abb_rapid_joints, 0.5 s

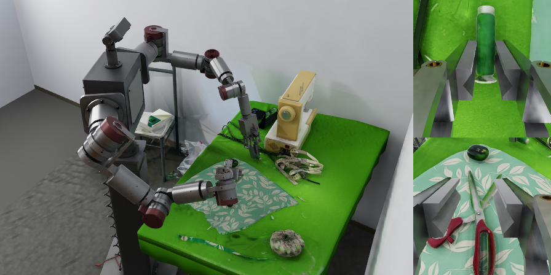R joints 137 -76 -69 -65 56 109 -74, 440 -144 142, 3 81 -59, 100 -3 0, 31. L joints 3 82 13 -54 -88 60 -21, 549 136 36, 24 -14 -96, -69 -72 -7, 16. Camera 490 -1560 1284, -9 82 -56, 99 10 0
T_ROB_R: MoveAbsJ [137.2,-76.1,-69.1,-64.6,55.6,109.2,-74.3], vmax, fine, tool0;
T_ROB_R: g_MoveTo 31.4;
T_ROB_L: MoveAbsJ [2.7,81.6,13.0,-54.1,-88.4,60.0,-20.6], vmax, fine, tool0;
T_ROB_L: g_MoveTo 16.4;

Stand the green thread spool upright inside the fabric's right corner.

T_ROB_R: g_MoveTo 32.9;
T_ROB_L: MoveAbsJ [3.4,74.6,8.0,-74.9,-80.2,47.9,-20.0], vmax, fine, tool0;
T_ROB_L: g_MoveTo 0.0;
